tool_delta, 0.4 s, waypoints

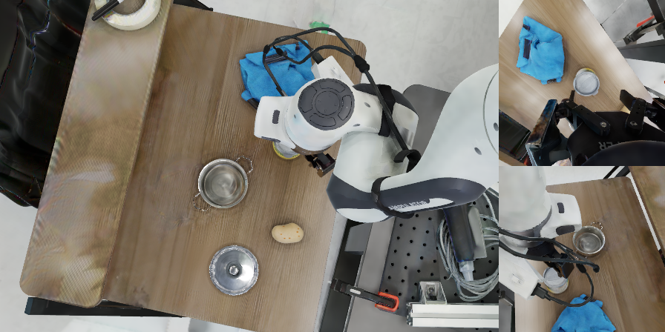R 94 1068 181, -1 100 3, 60 3 -80, 84. Camera 1175, 0 99 13, 100 0 0

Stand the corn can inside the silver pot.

R501482525496499491501
